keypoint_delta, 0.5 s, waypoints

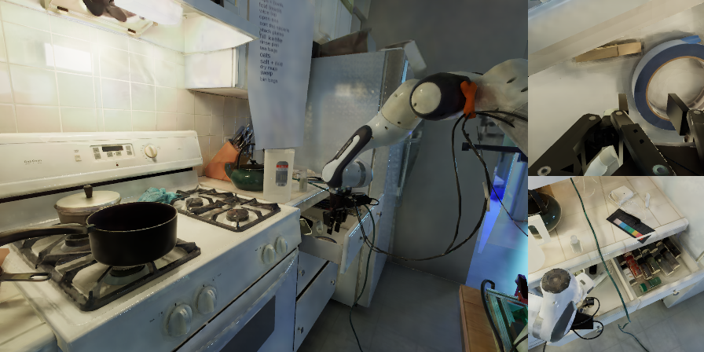R 319 440 1014, -3 100 4, -82 0 -57, 42. Camera 328, 1 21 98, 100 -5 0

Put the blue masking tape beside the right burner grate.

R498548501497499498504500504
